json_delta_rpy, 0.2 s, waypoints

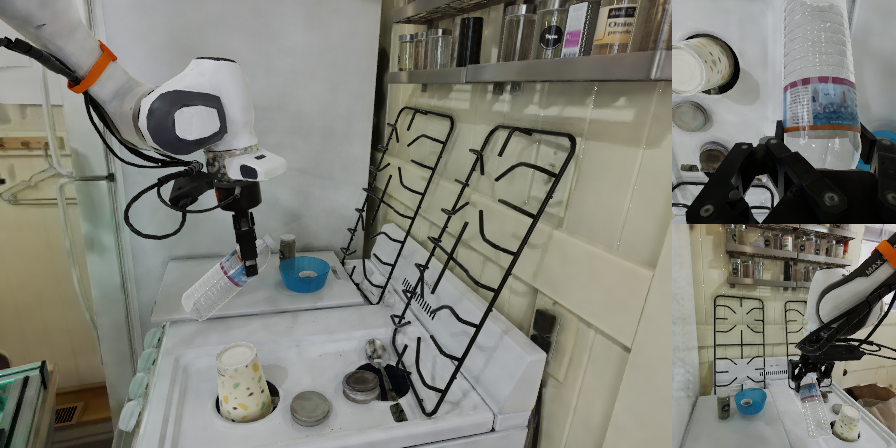R 443 131 174, 13 2 -99, 20 98 4, 63. Camera 258 -541 488, 45 84 -32, 89 -46 5

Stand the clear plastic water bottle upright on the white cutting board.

{"arm": {"position": {"x": -1.1, "y": 8.8, "z": 21.4}, "rotation": {"roll": -2.0, "pitch": -5.8, "yaw": -2.0}, "grip": 0.26}}
